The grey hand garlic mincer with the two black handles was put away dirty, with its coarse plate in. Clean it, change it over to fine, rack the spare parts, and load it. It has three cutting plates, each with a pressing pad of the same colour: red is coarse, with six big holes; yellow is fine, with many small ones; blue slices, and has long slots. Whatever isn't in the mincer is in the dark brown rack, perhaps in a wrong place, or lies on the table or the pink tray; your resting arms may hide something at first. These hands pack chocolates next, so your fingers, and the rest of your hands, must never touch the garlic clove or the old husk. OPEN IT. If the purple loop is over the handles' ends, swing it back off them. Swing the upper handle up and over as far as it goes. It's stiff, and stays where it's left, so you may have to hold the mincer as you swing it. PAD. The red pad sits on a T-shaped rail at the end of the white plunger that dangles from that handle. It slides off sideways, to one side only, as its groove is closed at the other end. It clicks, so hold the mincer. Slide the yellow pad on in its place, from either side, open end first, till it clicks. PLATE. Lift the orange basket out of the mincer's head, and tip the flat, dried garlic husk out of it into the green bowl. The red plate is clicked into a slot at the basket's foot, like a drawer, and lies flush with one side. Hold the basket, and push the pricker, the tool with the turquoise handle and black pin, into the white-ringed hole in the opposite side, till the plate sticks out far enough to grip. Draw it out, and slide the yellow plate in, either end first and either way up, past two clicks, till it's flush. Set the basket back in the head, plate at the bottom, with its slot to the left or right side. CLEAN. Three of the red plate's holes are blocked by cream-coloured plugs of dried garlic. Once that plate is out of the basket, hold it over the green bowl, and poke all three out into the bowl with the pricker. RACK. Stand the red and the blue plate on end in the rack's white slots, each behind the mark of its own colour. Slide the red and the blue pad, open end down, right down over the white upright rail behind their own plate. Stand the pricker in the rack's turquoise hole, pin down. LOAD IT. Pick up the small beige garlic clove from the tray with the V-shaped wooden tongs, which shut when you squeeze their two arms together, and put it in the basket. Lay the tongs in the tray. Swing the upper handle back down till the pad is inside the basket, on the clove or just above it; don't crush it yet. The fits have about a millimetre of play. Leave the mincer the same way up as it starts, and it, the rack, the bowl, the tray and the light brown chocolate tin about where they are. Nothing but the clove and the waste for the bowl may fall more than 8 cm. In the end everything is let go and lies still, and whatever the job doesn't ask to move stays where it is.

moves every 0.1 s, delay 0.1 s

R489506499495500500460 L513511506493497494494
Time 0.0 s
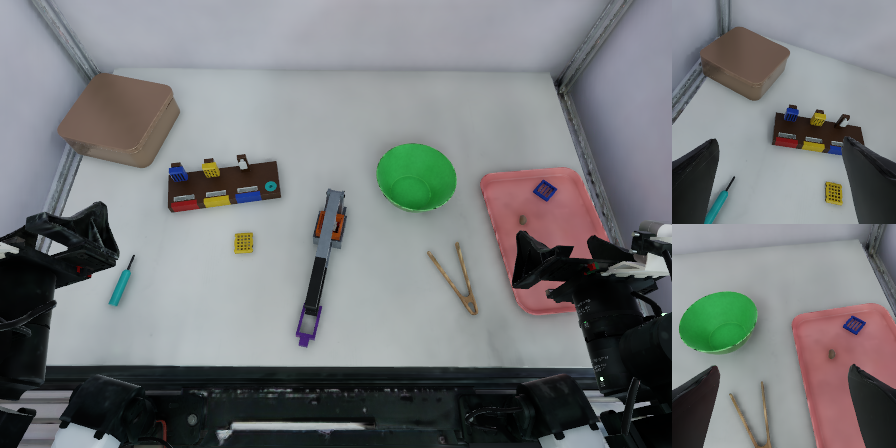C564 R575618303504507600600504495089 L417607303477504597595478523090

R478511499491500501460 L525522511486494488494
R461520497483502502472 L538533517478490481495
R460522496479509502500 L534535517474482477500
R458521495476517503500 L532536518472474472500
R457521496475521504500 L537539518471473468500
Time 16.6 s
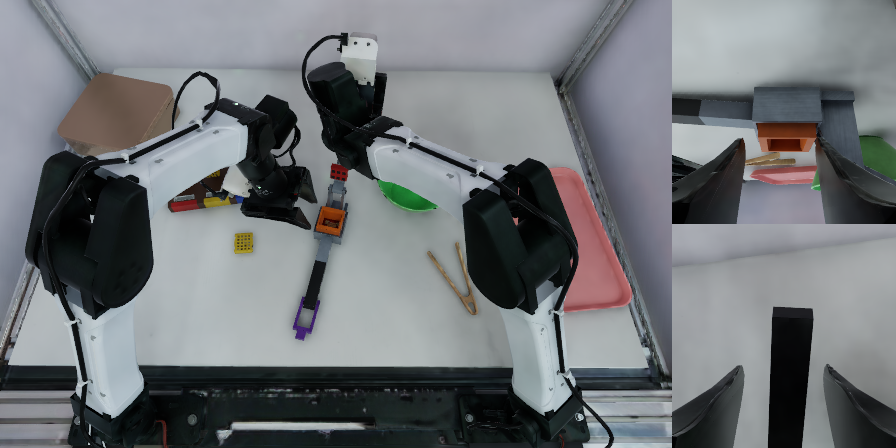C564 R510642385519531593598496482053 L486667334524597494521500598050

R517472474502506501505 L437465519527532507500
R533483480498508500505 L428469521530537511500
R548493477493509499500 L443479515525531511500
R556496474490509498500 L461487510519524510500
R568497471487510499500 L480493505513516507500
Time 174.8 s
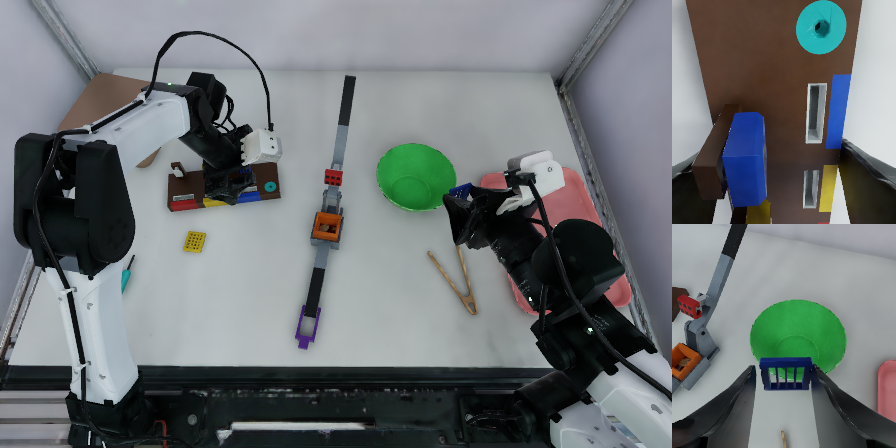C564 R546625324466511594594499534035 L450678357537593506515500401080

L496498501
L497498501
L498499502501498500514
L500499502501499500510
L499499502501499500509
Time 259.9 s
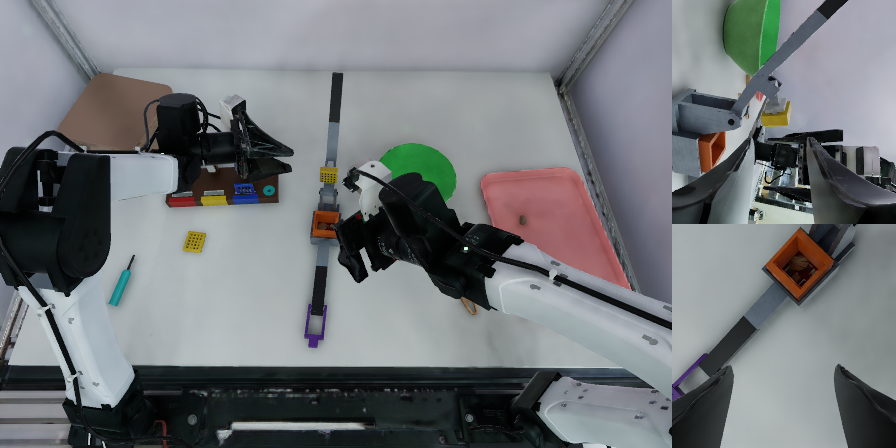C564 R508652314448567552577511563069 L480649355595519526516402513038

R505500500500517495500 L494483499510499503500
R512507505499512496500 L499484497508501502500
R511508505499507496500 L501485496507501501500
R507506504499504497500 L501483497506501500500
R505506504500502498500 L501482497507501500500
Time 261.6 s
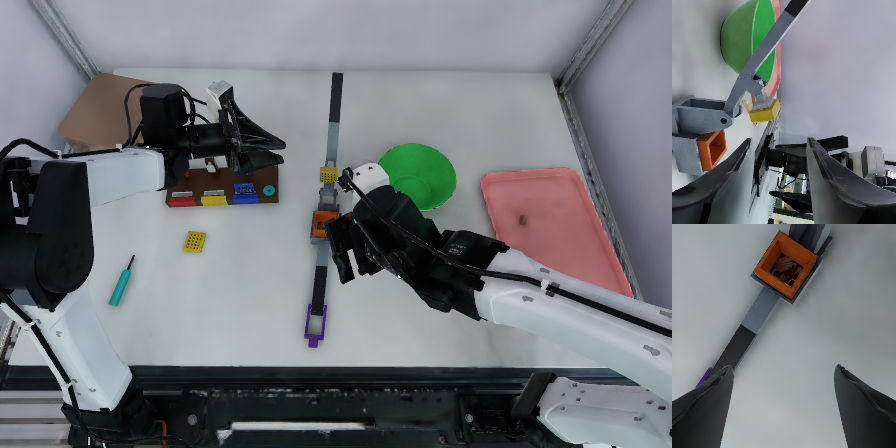C564 R508651313460568561587506549069 L477644355593519530519402503038

R500502498 L500502500
R501502498 L500502500
R501502498 L500502500
R501502498 L500502500
R501502498 L501502500
R500502498 L501502500
L500502500
hold
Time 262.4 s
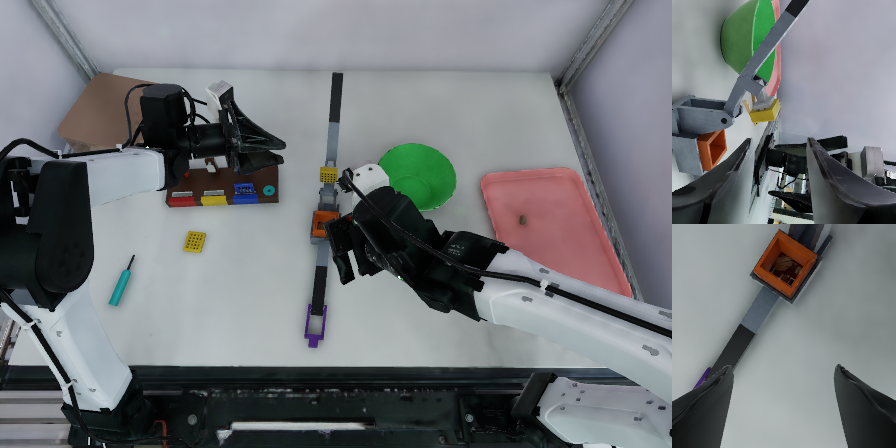C564 R508651313460568561587506549069 L477644355593519530519402503038

hold
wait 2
R498501498502512498500 L489497503504497503500
R495502496505523496500 L478495506508493506500
R496502497505523496500 L462493507514489512500
R500499501504518497500 L447490508519484517500
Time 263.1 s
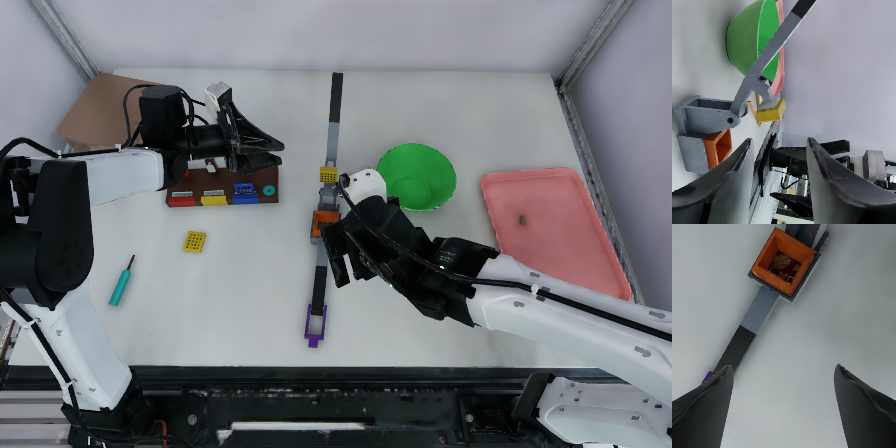C564 R506653311466568565590503544069 L475646356593521532521402502038

R505491509504515500500 L451485506520485518500
R505486511504512501500 L460484503519488517500
R502488509504510501500 L478490501513493512500
R501490507504509500500 L488497499507495508500
R495498506509517499500 L493499499503497506500
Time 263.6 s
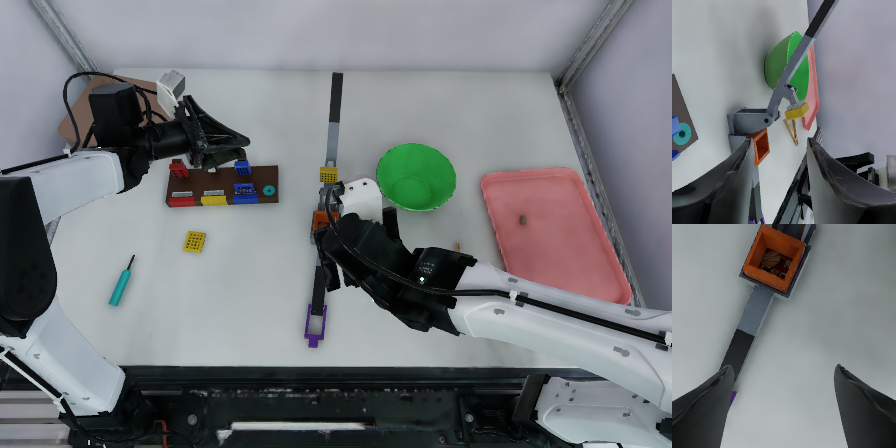C564 R506653312475567570595500533069 L460643358584527548536407489038

R490508504514525498500 L494496499503497505500
R484515503518527498500 L489493499505496506500
R485516507521527500500 L483492499507494508500
R490510513523524503500 L464494493512490516500
R490503516523521506500 L446496487516487523500
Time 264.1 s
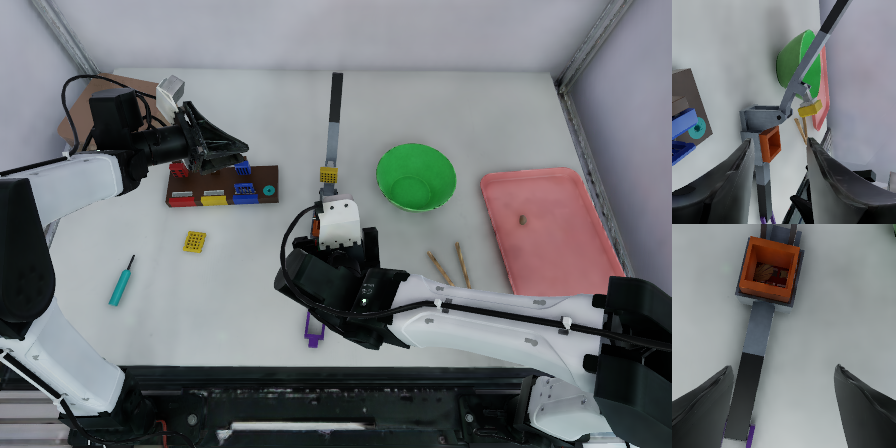C564 R501660312496556583599492510069 L458646357581530550541410488038

R487500515523517507500 L436500480518486529500
R485499513521515507500 L434505476518487533500
R484500511520513506500 L448509477513491529500
R485502510520513505500 L460512479509494525500
R490498507515509504500 L475508487505496518500
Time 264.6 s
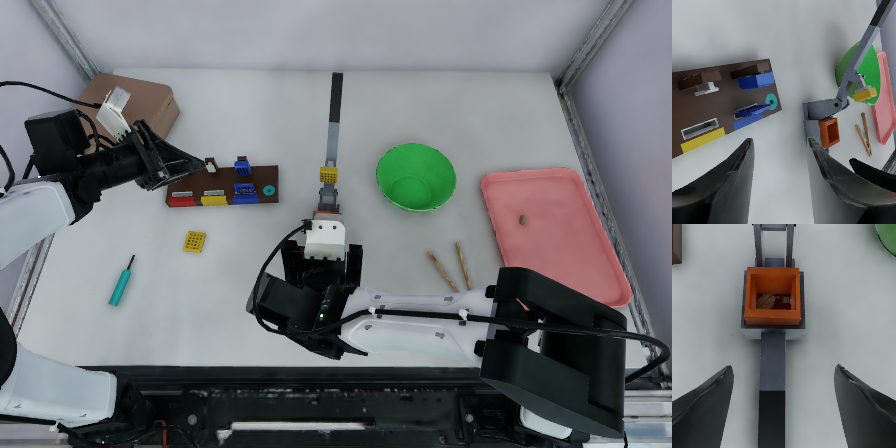C564 R496666317512535593599496489069 L437647348562541567568429481038

R495495504511506503500 L485505492503497512500
R500492502507504502500 L490500496502498508500
R500491501505502502500 L492497497502498506500
R499493500504501501500 L490497494503498507500
R499495499503501500500 L486498492503497508500
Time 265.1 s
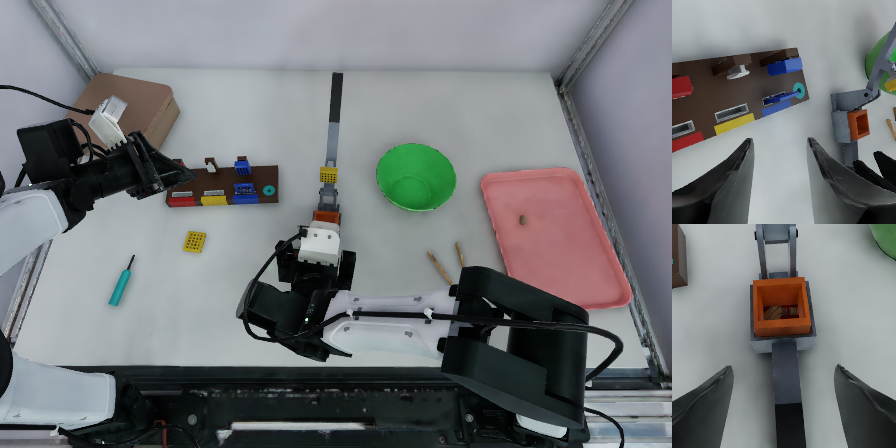C564 R495666318516529594599500484069 L434650347558545568574435481038

R500496499 L471506477504495517500
R500497499 L457513464505494525500
L448523449504494531500
L445528443504496535500
L451532442501498534500
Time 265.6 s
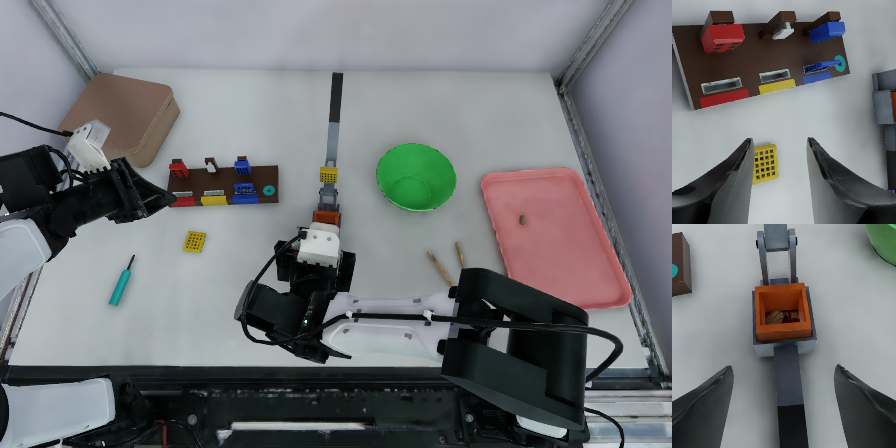C564 R494664318516526595599501483069 L423655335544553572586451483038

L458534444498500532500
L466530451497502528500
L470527456496502525500
L474523462496502522500
L477520465497502519500
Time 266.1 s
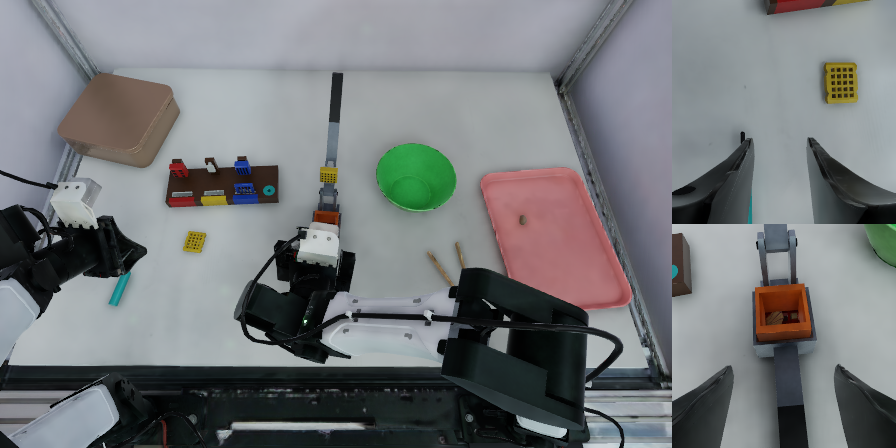C564 R494664318516526595599500483069 L409666317525564572597480484038

L480519467497502517500
L481518468497502516500
L486512477497501513500
L491506486497501509500
L495502493498501506500
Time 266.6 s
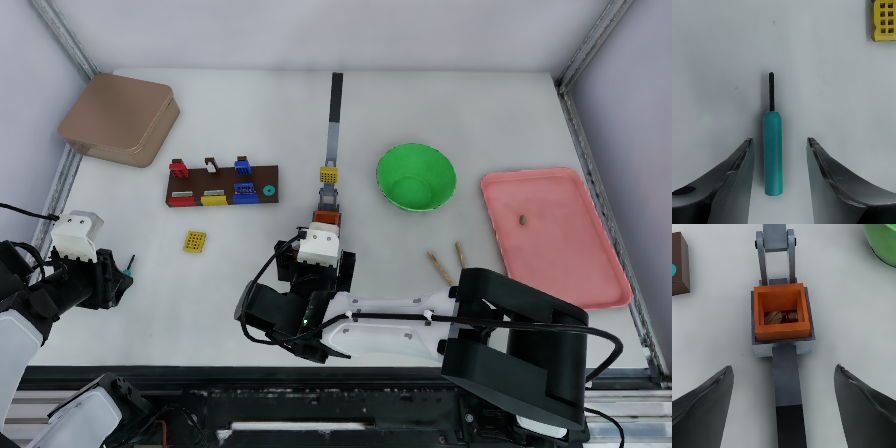C564 R495664318516526595599500483069 L403672306515569571598496483038

L497502494498500504500
L497501495498499503500
L497501495
L498501496
L499501497
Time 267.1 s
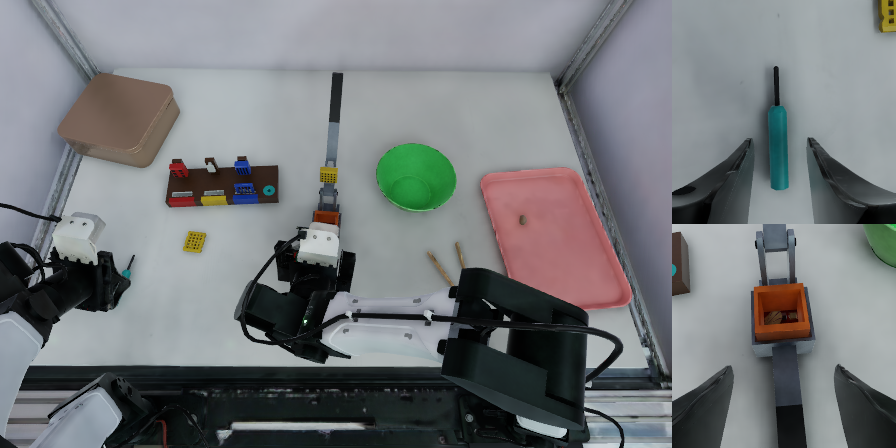C564 R495664318516526595599500483069 L402672306513570570598500482038

L500502498
L501501498
L501501499
L500500500
hold
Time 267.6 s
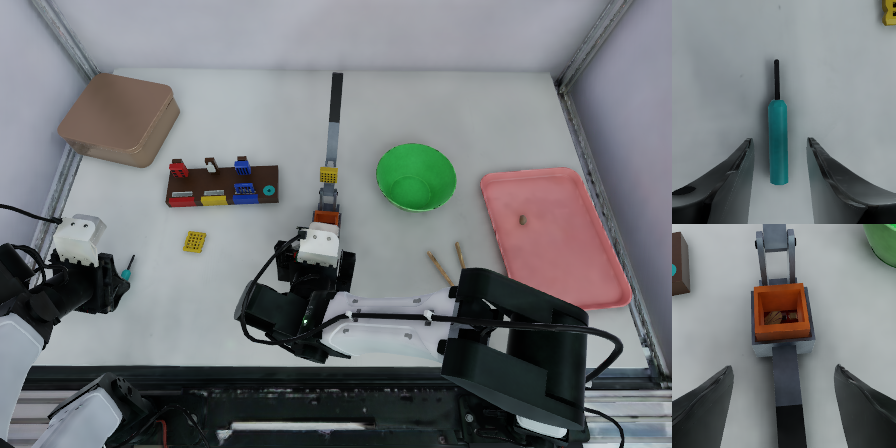C564 R495664318516526595599500483069 L402673305512571569599500483038

hold
R501501508500496500500
R503502516501493500500
R505504522501493500500
R506502524501494500500
R501496523501496502500
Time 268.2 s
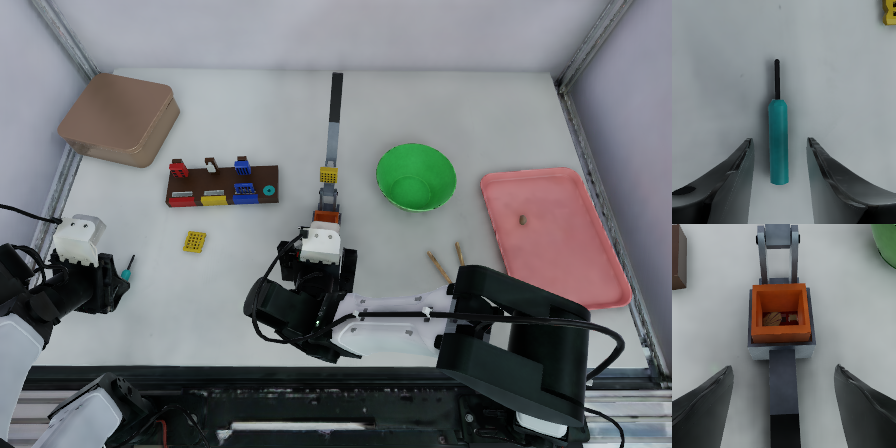C564 R496667321513526596599498487069 L402673305512571569599500483038

R498496515501496502500
R500501510500496501500
R502504509499497500500
R505507510
R506509510
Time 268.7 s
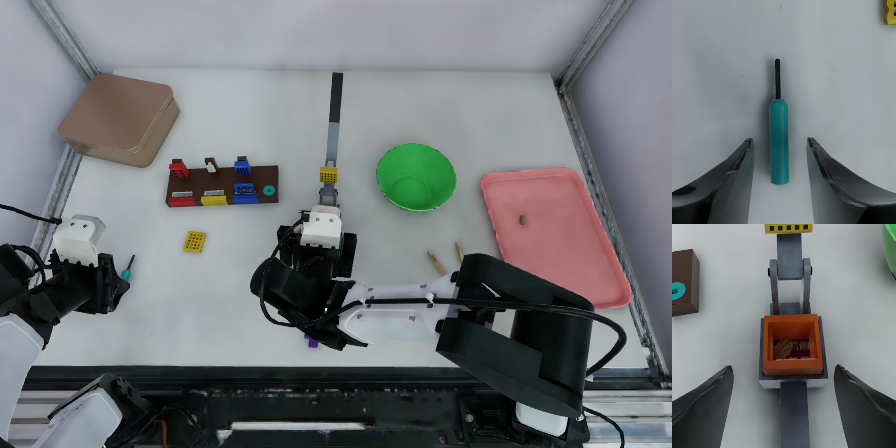C564 R494664326510524596599501489069 L402673305512571569599500483038

R505510510
R505511509
R504512507499498498500 L500499501
R504511505499498498500 L500499501
R503511502498498498500 L500499501
